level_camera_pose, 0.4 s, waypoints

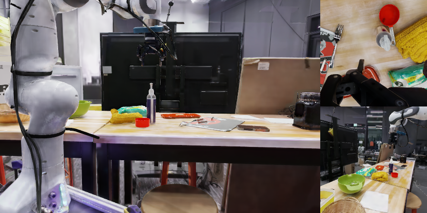R -44 -65 1055, -1 100 0, -97 -1 26, 89. Camera 233, 0 13 99, 100 -1 0
R489484514499600500403499526089

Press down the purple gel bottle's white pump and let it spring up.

done
